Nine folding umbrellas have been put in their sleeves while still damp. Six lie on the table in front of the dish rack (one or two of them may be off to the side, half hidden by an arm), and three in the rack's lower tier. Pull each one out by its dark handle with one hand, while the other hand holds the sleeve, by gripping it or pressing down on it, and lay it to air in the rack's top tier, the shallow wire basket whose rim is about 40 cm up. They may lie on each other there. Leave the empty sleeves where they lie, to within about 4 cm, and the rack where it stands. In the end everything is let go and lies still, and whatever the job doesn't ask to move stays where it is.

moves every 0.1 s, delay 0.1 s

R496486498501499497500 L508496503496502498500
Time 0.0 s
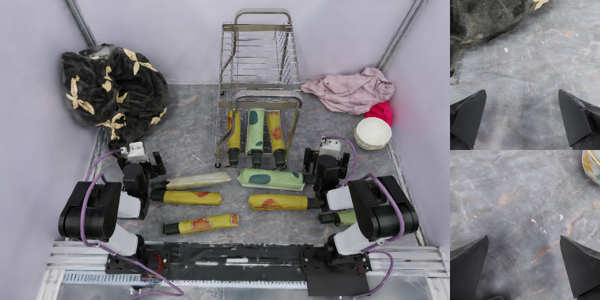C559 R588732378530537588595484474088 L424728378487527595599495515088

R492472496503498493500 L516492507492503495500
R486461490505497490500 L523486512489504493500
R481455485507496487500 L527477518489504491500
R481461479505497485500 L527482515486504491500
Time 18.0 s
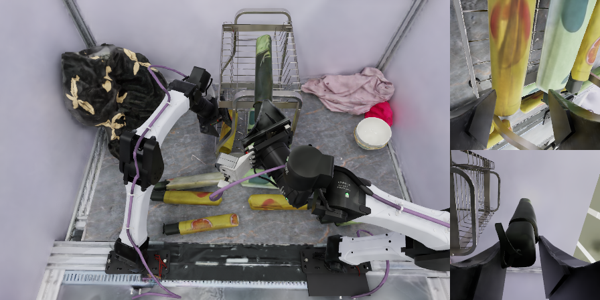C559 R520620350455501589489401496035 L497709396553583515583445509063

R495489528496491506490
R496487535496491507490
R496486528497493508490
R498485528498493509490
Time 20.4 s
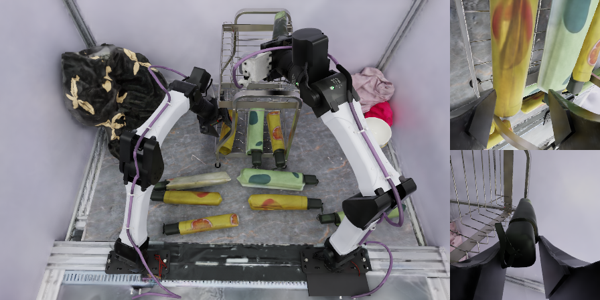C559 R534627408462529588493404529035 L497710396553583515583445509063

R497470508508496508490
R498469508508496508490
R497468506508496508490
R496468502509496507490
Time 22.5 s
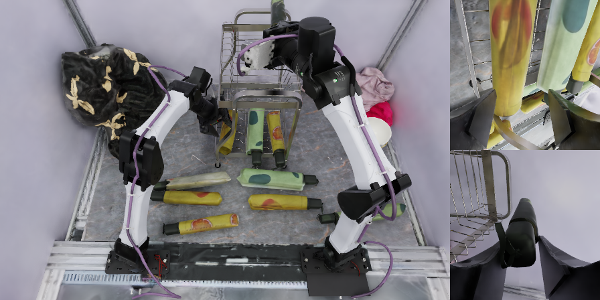C559 R533620412457520588500403522035 L497710396553583516583445509063

R502500498
R502498498
R502498498
R501498498
R501498498
R501498497
R500498497
R500498498
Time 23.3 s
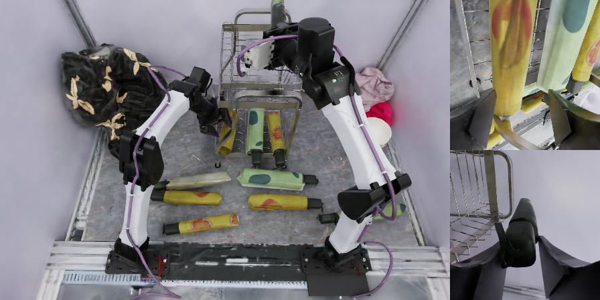C559 R533620412457521588500403523035 L497710396553583516583445509063

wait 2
R499502500
R499502500
R491505501
R483508502499501501490
R472513503500503502490
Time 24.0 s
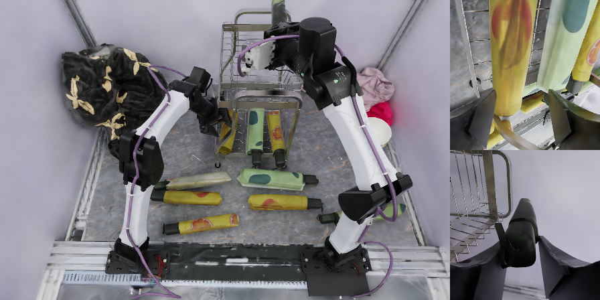C559 R533620411457520588500403522035 L497710396553583516583445509063

R461518505500504503490
R454522508500505504490
R454523512500506504490
R456525517501508505490
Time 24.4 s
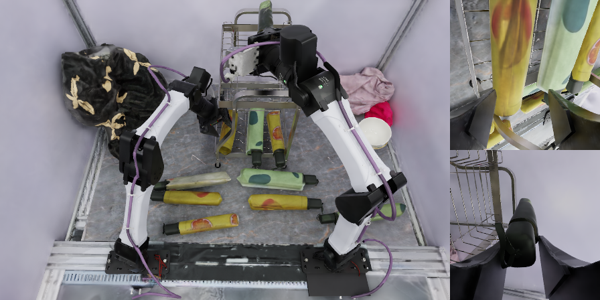C559 R522622408456520588501403522035 L497710396553583516583445509063

R458528519500509505490
R458527518501510505490
R458523515501510506490
R463518512501510512490
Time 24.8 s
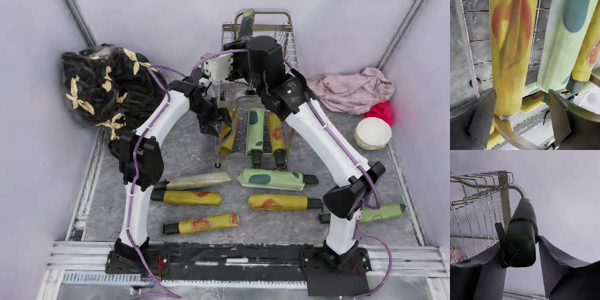C559 R509630410460520589504403524035 L497710396553583516583445509063

R470511509501511518490
R484502507501511525490
R495496506501512529490
R497499505499511531490
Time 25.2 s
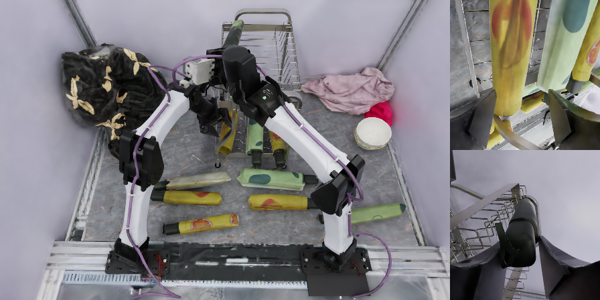C559 R500636411464517592517405525035 L497710396553583516583445509063

R497506504498512531490
R498513502496512530490
R498517500494513529490
R503516498492514528490
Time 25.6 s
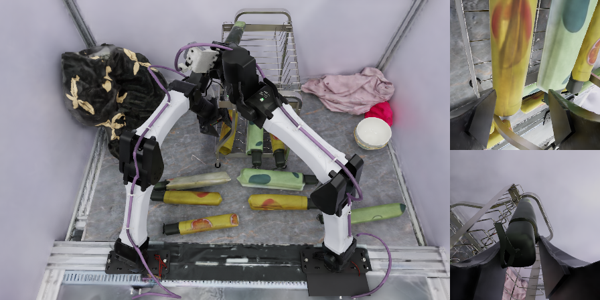C559 R500635412470509595545414523035 L497710396553583516583445509063

R507514496491516527490
R510515495491517526490
R511516494490518525490
R512516493490518525490
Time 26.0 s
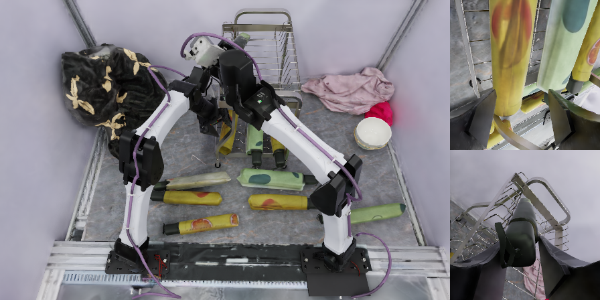C559 R503636411481509598568430520035 L497710396553583516583445509063

R512521493488517523490
R508527495488513516490
R506532497487511512506
R504537498486509509500
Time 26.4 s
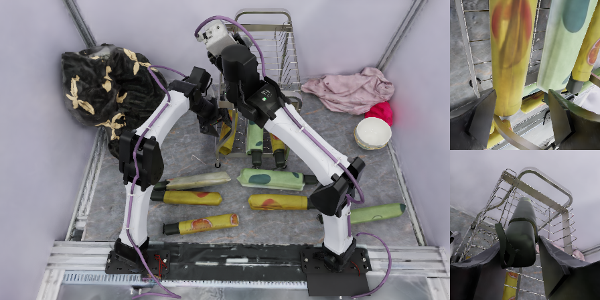C559 R507632408491508599586451512035 L497710396553583516583445509063

R504539498484508508500
R503541500485507506500
R502541501485506506500
R502543500484506506500
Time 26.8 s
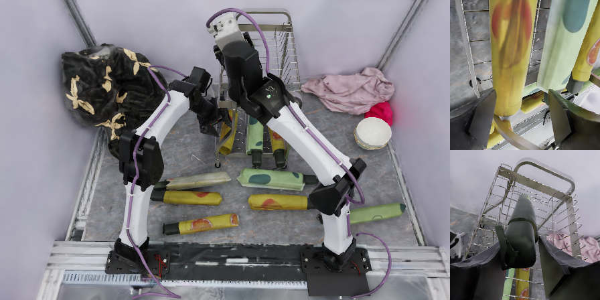C559 R510632407496512599593464508035 L497710396553583516583445509063

R500542500484504503500
R497542501486503500500
R494543501487501496500
R493543501487500494500
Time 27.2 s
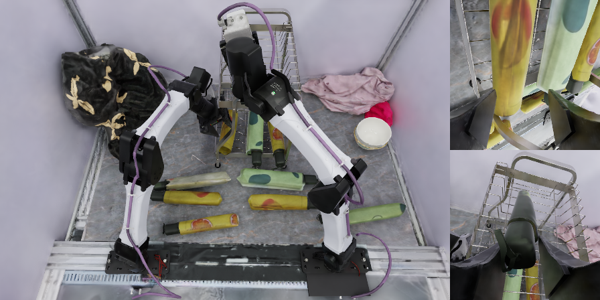C559 R512632407499514599596474505035 L497710396553583516583445509063

R492543502487500493500
R492543502487499492500
R493540502488499492500
R494539502489499491500
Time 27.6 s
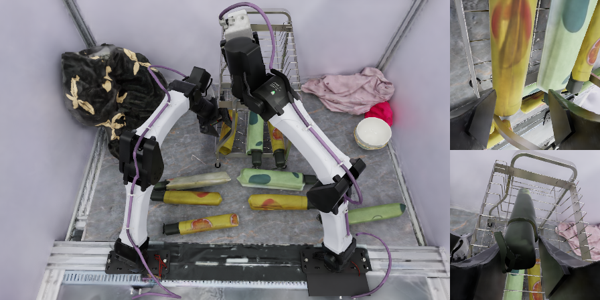C559 R512633406500516599597476504035 L497710396553583516583445509063

R494537502490499491500
R495533503491498492500
R496528504492498494500
R496520503495498496500
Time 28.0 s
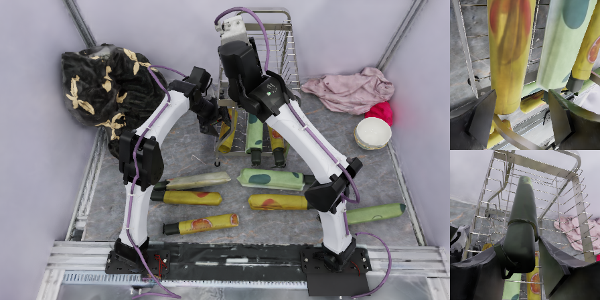C559 R511638406502521598596472505035 L497710396553583516583445509063

R495512501497497498500
R496505501499497499500
R497501500
R497497500500497501500
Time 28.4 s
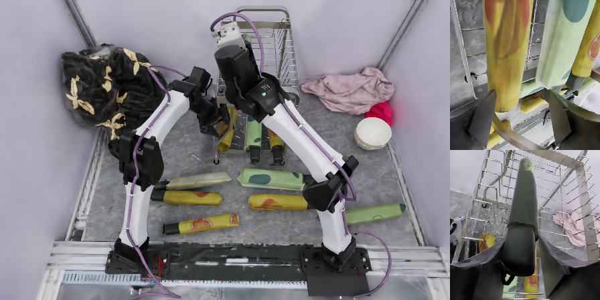C559 R511643406503525597595468506036 L497710396553583516583445509063

R497496500501497501500
R497493499501497502500
R497493499501497502500
R497493500501498502500
R497493499501498502517
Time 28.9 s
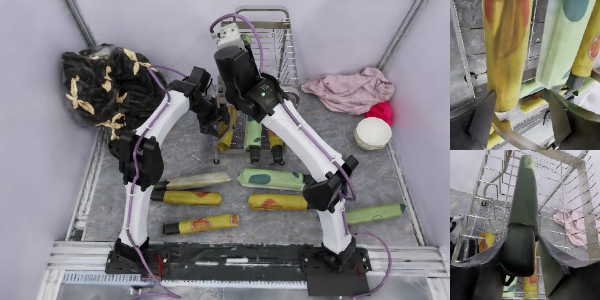C559 R510644406503526597594467506036 L497710396553583516583445509063

R497493499501498502517
R501492499502500501514
R507490499503504500500
R509491499503505500500
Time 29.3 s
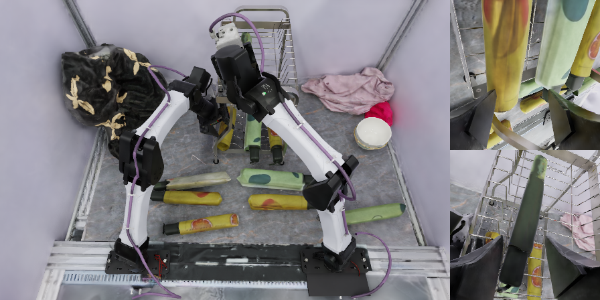C559 R508645407496528596595470512051 L497710396553583516583445509063

R509491499503505500500
R508491499503504500500
R508478496507504501500 L488500507502502500500
R508464493511504503500 L477501514503503499500
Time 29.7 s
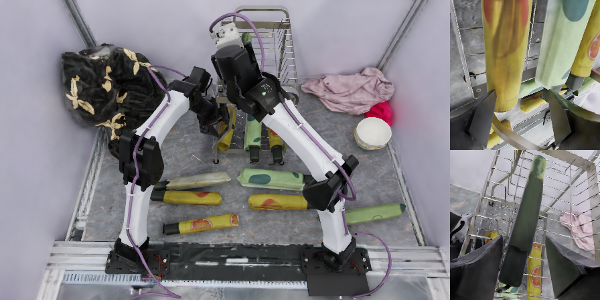C559 R508645407497527596595470511052 L497710396553583516583445509063

R507457484513503504500 L463501513506506498500
R507454474514502504500 L453505510507507498500
R509452466514501504500 L449508502508509498500
R511458471512502503500 L465507497506509498500
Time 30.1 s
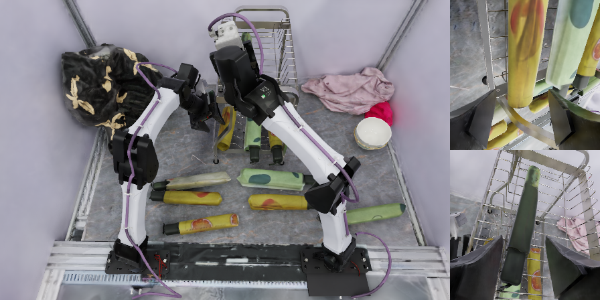C559 R508640404498520598595470508052 L486709400554582519583445505063

R511463472511502503500 L472502489510512496500
R509473472508503502500 L473502483513514495500
R506483468506502500500 L468505473513515495500
R512481462504504501511 L472502470516514495500
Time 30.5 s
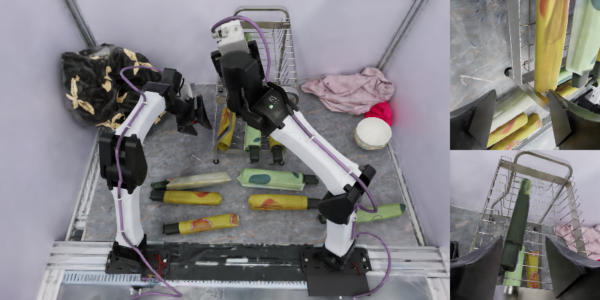C559 R509631396498511599596473505052 L476710395556581519583444495063

R521477458502506503511 L482501468518514495500
R531473456501509505508 L493504462518516495500
R530480466500508504500 L500504474514513495500
R535489467498510505500 L509505476514512495500
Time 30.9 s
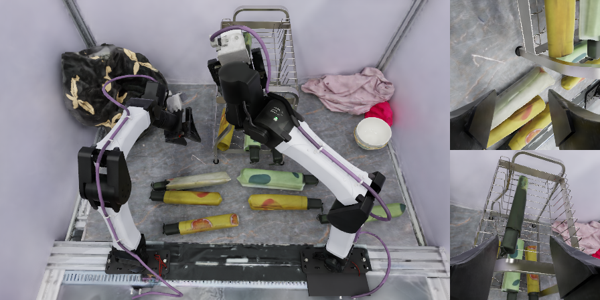C559 R510626386501509600597474502063 L468709384560576524580444480063

R540497467496511506500 L516508474513512495500
R544503463494513507500 L520512463512512496500
R538503468495511506500 L519507470511511496500
R540509470495512506500 L522504475512510496500
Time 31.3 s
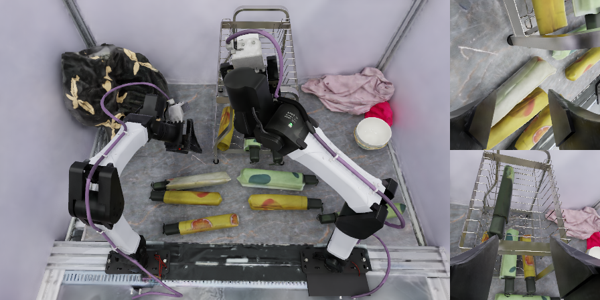C559 R518625378509512599598479494063 L471709374564573526577445467063

R542515472495513506500 L525505477512509496500
R546521470494514507500 L528511471510509497500
R540518473495512505500 L524511475508508498500
R541524475494512504500 L525510479508506498500
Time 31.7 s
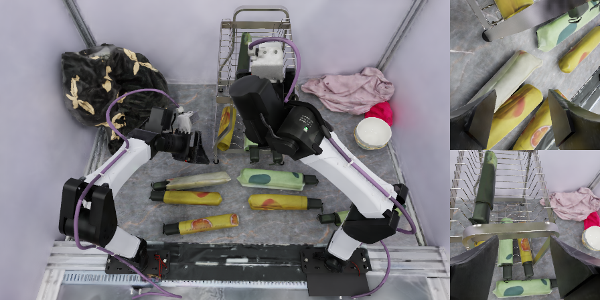C559 R527628371517518597598487485063 L479708365569567527570447452063

R541530478493512502500 L525511481508504499500
R544536478492513502500 L528514477508504499500
R540529481494512501500 L523512482507503500500
R541528481495512502500 L525511485507502499500
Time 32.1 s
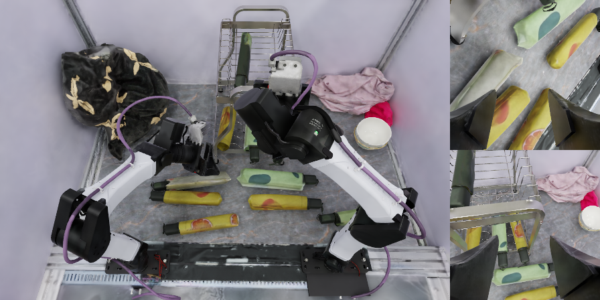C559 R535635366524526594597492477063 L488708356572564526565451442063

R543530483495513502500 L526511487508502499500
R547535482494514502500 L531514483508502500500
R540528484495512502500 L526513485507502500500
R538528484494511503500 L527511489507501500500
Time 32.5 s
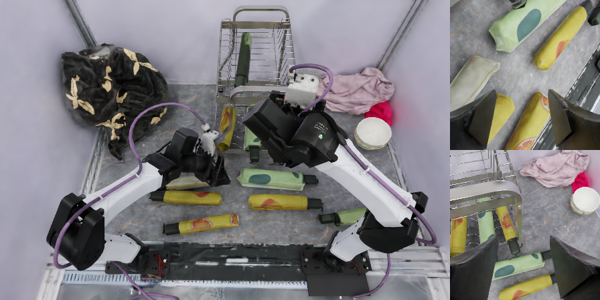C559 R544644362533531589594494467063 L497708349575561526560455434063

R538531484494511503500 L528511491508501500500
R542537482492512503500 L533512489508501500500
R536531484493510502500 L528514490506502500500
R534530484493509503500 L528518492506501501500
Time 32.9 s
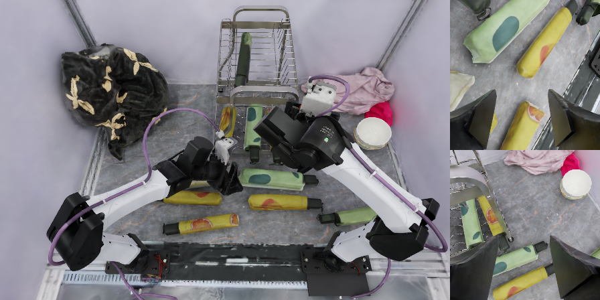C559 R554652359541537584590497457063 L508707343578557526554460426063

R535532484493510503500 L529521494505501502500
R539538482492511504500 L535522492506502502500
R532530485494509503500 L531518493505502502500
R530530485495509504500 L534512496507502500500
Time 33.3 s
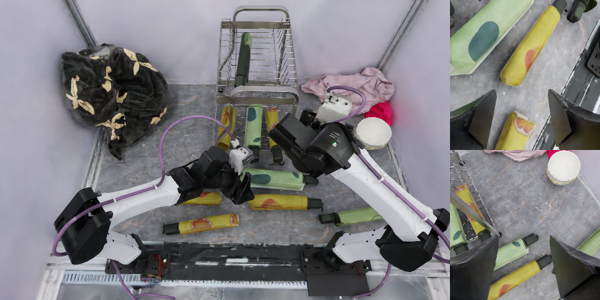C559 R564660355547543577586498448063 L516710337578557524550464421063

R530531486495509505500 L538505500509501499500
R534537485494511505500 L545503500510502498500
R529530487494509504500 L539504500509502498500
R527529487495509504500 L538506499508502498488
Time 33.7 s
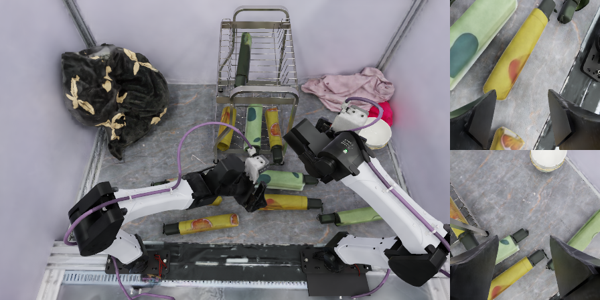C559 R573669352553549569580500439063 L527711333579557523546469417063

R527531487494509504500 L538507499509503498488
R533538485493510504500 L544507499510504498492
R528531487494508503500 L538507500510503499500
R527530487494507503500 L539509497510504499500
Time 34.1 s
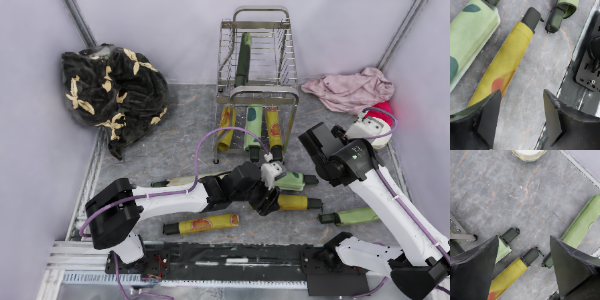C559 R582677349558555561571503430063 L537711330581555521541473413051

R527530488494506503500 L540509498511504499500
R532537486492508503500 L546510497511505499500
R526530487493506502500 L537511501510504499500
R523529488494505503500 L537513499510505499500
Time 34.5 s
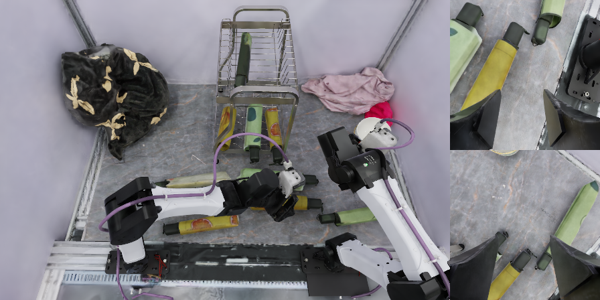C559 R592685345561559552562504422063 L549712326583553519535479409051

R524531489494505503500 L538514498510505499500
R531537486493507504500 L546514497511506499500
R525530488494505503500 L538514499510504499500
R523529490494504503500 L536518497510505500500
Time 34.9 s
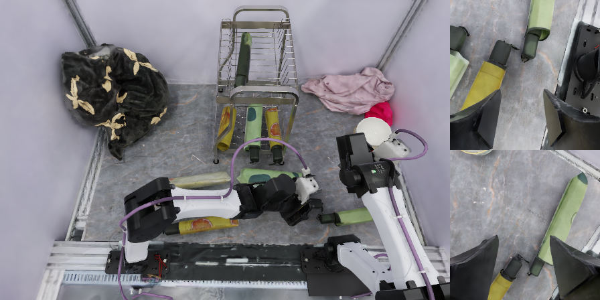C559 R601693341564564543552504415063 L560713324584551517529485405051

R523530491495504503500 L537520498510505500500
R529536488494506504500 L544521498510506499500
R524530488494505504500 L536522500509504500500
R522528491495504504500 L529524500508504500500
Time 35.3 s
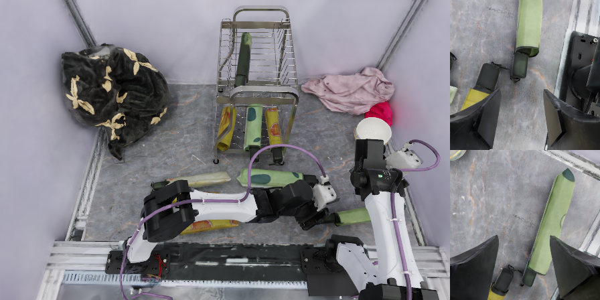C559 R610700338566568533542503410063 L571715321586550515522491403051

R524528492496504504500 L525522501508503500500
R529535489495506505500 L527521502508503499500
R524531489495505504500 L523520503506502500500
R522530492496503504500 L514520503505501500500
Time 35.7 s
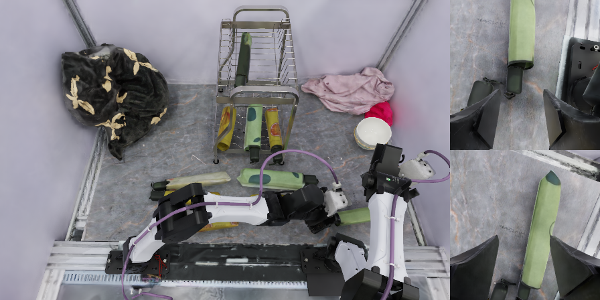C559 R619707334566571525532504405063 L579718320586549513518495402051

R522529494497503504500 L507517503504500500500
R524529492497504504500 L504515504503500500500
R523527491497505504500 L504514504
R514521495497501503500 L504515504
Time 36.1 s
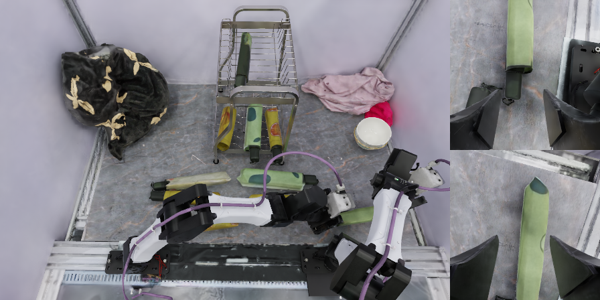C559 R627714332564575517524502403063 L580719320586549513517497401051

R510518496498501502500 L504514504
R508517495 L504514504
R507517494498501502500 L502512503
R507517492497501502500 L501506502
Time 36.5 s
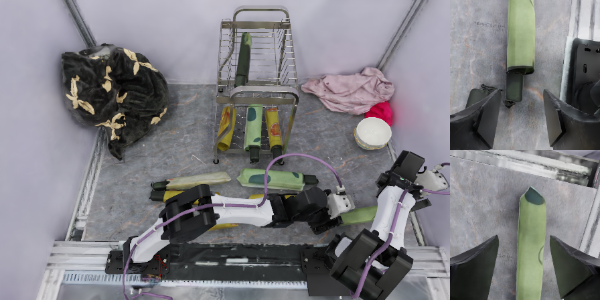C559 R631717332564575515520502402063 L581722320586549514517498401051

R505516493497501503500
R504515493497500502500 L500497500
R504515493497500502500
R503515493497500502500
